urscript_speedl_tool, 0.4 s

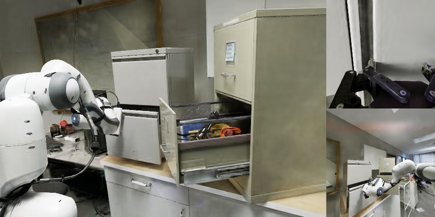R -253 364 1209, 44 35 83, -17 94 -31, 88. Camera 634, -1 23 97, 100 6 0

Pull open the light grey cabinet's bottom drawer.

speedl(in_tool([0.000, 0.035, -0.073, -0.01, -0.01, 0.00]), a=5)
rq_move(1)
